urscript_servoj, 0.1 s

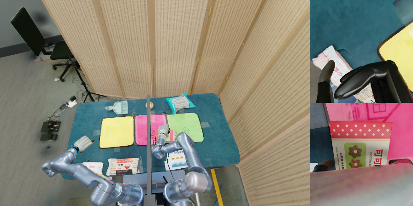R joints 81 -108 23 -79 14 88 -74, 442 -109 53, 0 0 -100, 100 -9 0, 104, tips -13 66 140, -17 158 142, -28 81 97, -43 83 85, -57 80 72. L joints -38 -66 45 -54 85 88 -6, 354 481 137, 2 2 -100, 77 -63 0, 100, tips 14 65 141, 19 154 142, 37 80 103, 46 81 82, 59 86 68. Camera -122 -18 1328, 57 -2 -82, -7 -100 -2
servoj([1.4210, -1.8801, 0.4074, -1.3809, 0.2370, 1.5435, -1.2951]) # right
rq_move(0) # right
set_thumb([-0.013, 0.066, 0.140]) # right
set_index([-0.017, 0.158, 0.142]) # right
set_middle([-0.028, 0.081, 0.097]) # right
set_ring([-0.043, 0.083, 0.085]) # right
set_little([-0.057, 0.080, 0.072]) # right
servoj([-0.6636, -1.1479, 0.7849, -0.9463, 1.4770, 1.5367, -0.0964]) # left
rq_move(8) # left
set_thumb([0.014, 0.065, 0.141]) # left
set_index([0.019, 0.154, 0.142]) # left
set_middle([0.037, 0.080, 0.103]) # left
set_ring([0.046, 0.081, 0.082]) # left
set_little([0.059, 0.086, 0.068]) # left

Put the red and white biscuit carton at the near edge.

servoj([1.4163, -1.8835, 0.4019, -1.3763, 0.2327, 1.5399, -1.2916]) # right
rq_move(0) # left
set_thumb([0.014, 0.066, 0.141]) # left
set_index([0.019, 0.154, 0.143]) # left
